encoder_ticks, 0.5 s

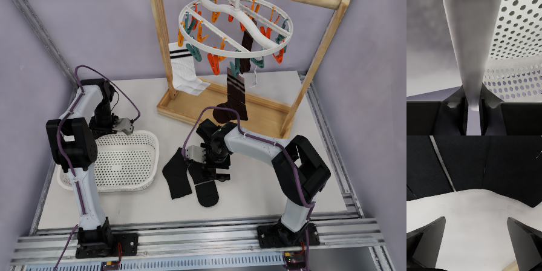R joints 40 103 68 -49 -9 -48, 244 -95 41, 0 20 -98, 100 -2 0, 86. L joints 2 132 114 -84 -13 91, 402 390 66, -20 22 -95, -98 0 20, 11. Camera -126 -29 888, 52 -1 -85, -5 -100 -2
2508,3216,2825,1494,1945,1505,86,2065,3553,3344,1096,1897,3086,11

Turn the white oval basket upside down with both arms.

2504,3195,2803,1505,1921,1491,86,2069,3542,3332,1102,1881,3106,0
